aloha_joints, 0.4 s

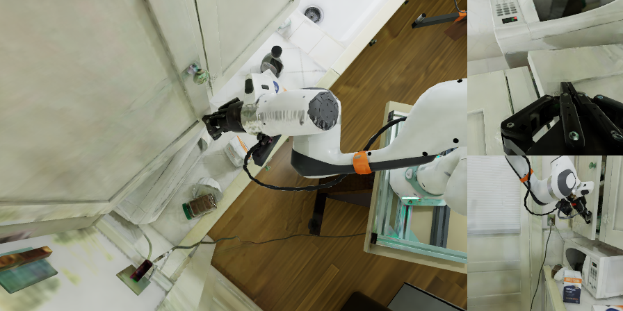R joints -22 6 23 -121 -16 169 42, 716 21 441, 67 -1 -74, 35 88 31, 0. Camera 612 209 1201, 3 -14 -99, -98 -21 1
[-0.386, 0.098, 0.403, -2.109, -0.275, 2.948, 0.730, 0.00]

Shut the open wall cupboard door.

[-0.372, 0.175, 0.371, -2.006, -0.364, 2.910, 0.783, 0.00]
